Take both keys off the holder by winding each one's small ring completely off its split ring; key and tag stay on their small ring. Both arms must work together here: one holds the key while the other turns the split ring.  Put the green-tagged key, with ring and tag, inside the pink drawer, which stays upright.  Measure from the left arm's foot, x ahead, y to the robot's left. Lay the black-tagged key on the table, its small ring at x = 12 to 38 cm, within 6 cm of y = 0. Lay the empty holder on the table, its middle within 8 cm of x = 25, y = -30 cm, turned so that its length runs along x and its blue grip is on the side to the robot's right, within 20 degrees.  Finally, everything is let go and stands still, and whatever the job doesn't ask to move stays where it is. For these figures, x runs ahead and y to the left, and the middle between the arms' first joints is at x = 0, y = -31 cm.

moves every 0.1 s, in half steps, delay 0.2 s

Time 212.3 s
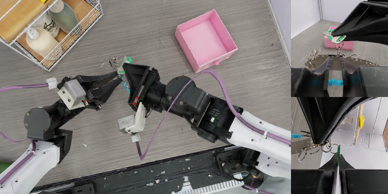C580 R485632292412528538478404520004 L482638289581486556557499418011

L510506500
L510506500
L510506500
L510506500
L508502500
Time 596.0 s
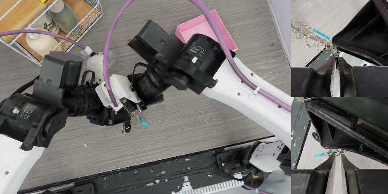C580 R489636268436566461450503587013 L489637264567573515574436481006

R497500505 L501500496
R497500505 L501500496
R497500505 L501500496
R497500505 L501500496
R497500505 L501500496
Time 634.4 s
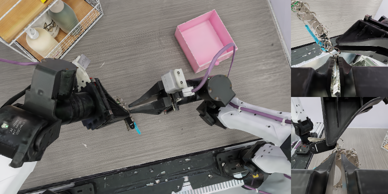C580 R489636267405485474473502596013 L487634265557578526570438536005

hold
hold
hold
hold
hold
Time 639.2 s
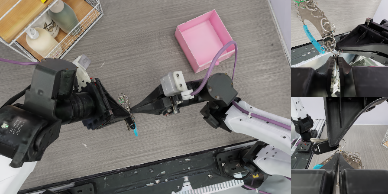C580 R490635266404492475474502597003 L487634264558578525569437536005

R495504503507498465498 L496504501
R496502501510498463498
R496498499510498461498
R500498498513498460498
R503500496511498459498
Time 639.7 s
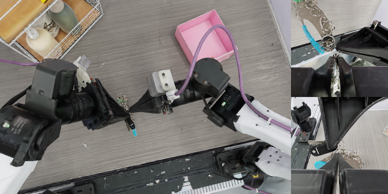C580 R489636266404509475475504597003 L487635264558578525569437536005

R505502497511498459498
R505502497511498459498
R503504496511496459498
R500504498511496459498
R500504498509496459498
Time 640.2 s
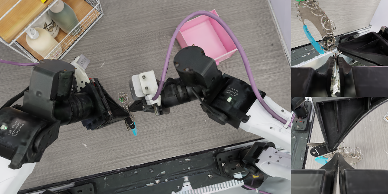C580 R489635266409535478477502597003 L487634265558577526569436535005

R503504496509496459498 L498502498
R503504496509496459498
R505506497504496470498
R505506497502496480498
R504504499500498490498
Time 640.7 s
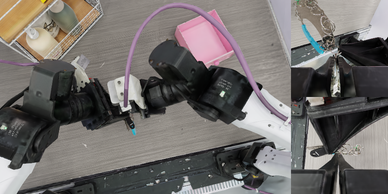C580 R488634266419555480476501597003 L487634265558577526569436535005

R500504498497498493498
hold
hold
hold
hold
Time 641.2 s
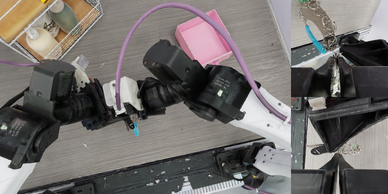C580 R489634266423561481476501597003 L487634264558577526569437536005

hold
hold
hold
hold
hold
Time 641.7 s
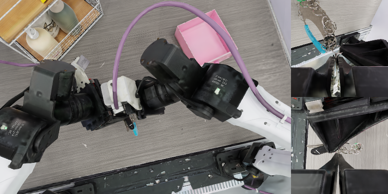C580 R489635266424562479475502597003 L486634264557578526569437536005

hold
hold
hold
hold
hold
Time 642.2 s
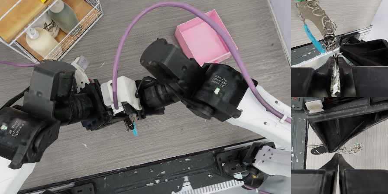C580 R489635266424562479475502597003 L486634264557578526569437536005

hold
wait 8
R502500500500500500514
R502500500500500500511
R500500500500500500509
R500496502
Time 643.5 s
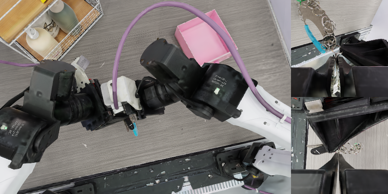C580 R489635266425562479475503597008 L486634264557578526569437536005

R498492502
R498492502
R498494502500500510500
R500494502498500518500
R502498502497502524500
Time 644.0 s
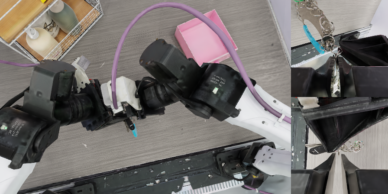C580 R489636266425563479475503597013 L487634264558578525569437536005

R502492498496500530500
R495478497496500540500
R487472493494498546500
R485472493492498549500
R483470492491496551500
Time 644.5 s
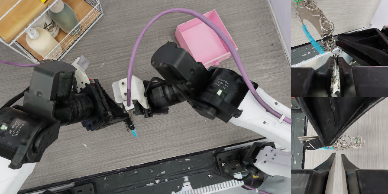C580 R491640267420556479477504597013 L487634264558578525569437536005

R483468494491496553500
R483464494492496556500
R483460492495496544500
R485454493499494535500
R487450493503494525500
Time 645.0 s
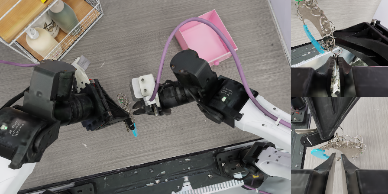C580 R491643267410537478478506597013 L487634264558578525569437536005

R493460492503496517500
R498472489501496513500
R500478490500496510500
R502482492500498508500
R501492494
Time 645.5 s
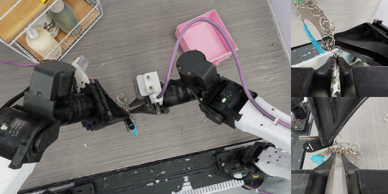C580 R489639267407527477477503597013 L487634264558578526569437536005

hold
R500504500
R502506502
R502504502
R500504500
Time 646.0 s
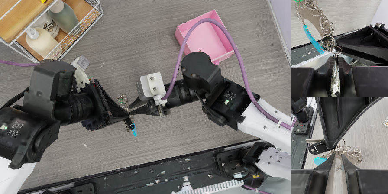C580 R489637266406524476476502597013 L487634264557578526569437536005

R500504500
R500504500
R502504502
R500504502
R500504500
R500504500
R502504502
R502504502
R502504502
R500504500
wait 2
R500504500499500506500
R500504500495500513500
R498502500495500522500
R494488501494500529500
R489474502496498536500
R487468501496496538500
R489470502500496531500
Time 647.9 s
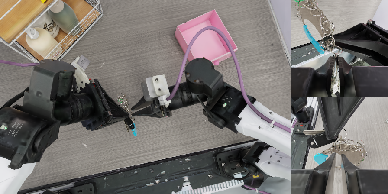C580 R490641265405519477477505597013 L487634264557578526569437536005

R490468500501496523500
R492466498505496517500
R494474499504498511500
R496482499501498506500
R498488500
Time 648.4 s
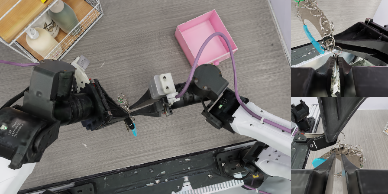C580 R489640266403507476476504597013 L487634264557578526569437536005

R498490500
R498492500
R498496500
hold
hold
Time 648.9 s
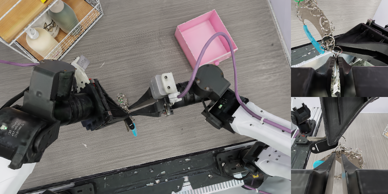C580 R489638265403505475475503597013 L487634264557578526569437536005

hold
R500500502
R497500504
R497498504
R497496504
R497494504
R497494504
R497494504
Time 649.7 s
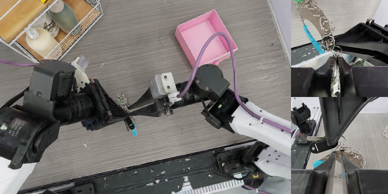C580 R489638266403505475475503597013 L487634264557578526569437536005

R497494504
R497492504
R497494504
R500496502
hold
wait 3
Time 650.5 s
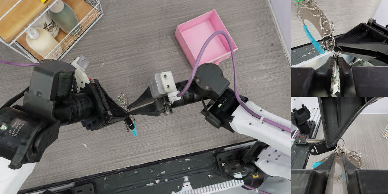C580 R488637266403504475475503597013 L487634264557578526569437536005

hold
hold
hold
R500498500502500502486
R500498500502500502486
R500498500502500502493
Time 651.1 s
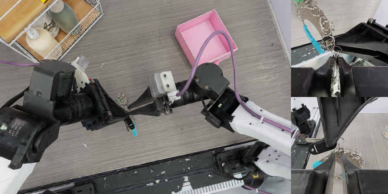C580 R488637266403505475476503597010 L487634264557578526569437536005

hold
hold
hold
hold
hold
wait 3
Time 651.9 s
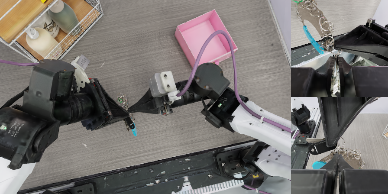C580 R488637266403505475475503597002 L487634264558577526569437535005

hold
R500504498
R500506498
R500506498
R500506498
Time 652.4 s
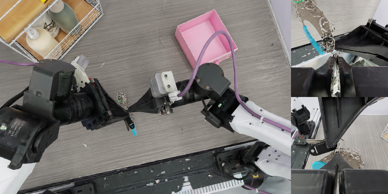C580 R488636266403504475475502597002 L487634265558577526569437535005

hold
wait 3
R502500500502500492499 L500504498505502505496
R502500500503500486499 L500504498512502509496
R502500500505500478499 L502506498519502516496
R502498500506500473499 L504504499528504520496
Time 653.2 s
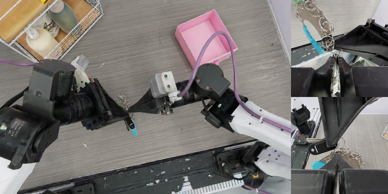C580 R488637266403504475476502597002 L486634265557578526569437535005

R502496500509500469499 L504502499536506524496
R502494498511500468499 L503504496539506527496
R503498495511500466499 L502504500541504529496
R508500493512500464499 L502506500541504529496
R509500496512502462499 L502506502541504529496
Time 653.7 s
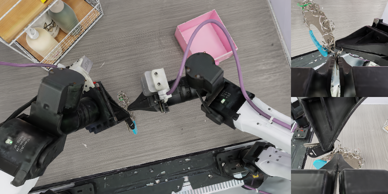C580 R488637267405518475475503597002 L487635264548580537577441526005

R509500498512502462499 L502506502541504529496
R509500498514500464499 L501504504541504529496
R506502499513500466499 L502506502539504529496
R506502501512500470499 L501508504533504525496
R506500501512498472499 L501506504532504523496
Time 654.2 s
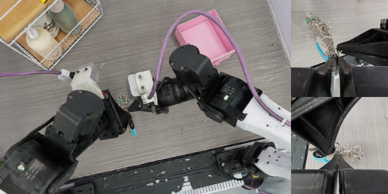C580 R488636266410537477477504597002 L488635264536577553586451512005

R505496503512498480499 L501500504523504515496
R504494501511498488499 L502498502518502510496
R502492500509498494499 L502496502513502505496
R500492500507498497499 L504496501510502502496
R498488498507496497499 L504496499508504500496
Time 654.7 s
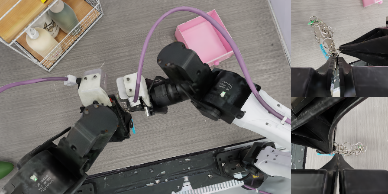C580 R489638267416549478478504597002 L488637264529574561591460506005

R498488498506496499499 L504494499508504500496
R498488498506496499499 L504496499508502500496
R498492498 L504498499
R498494500
R498496500
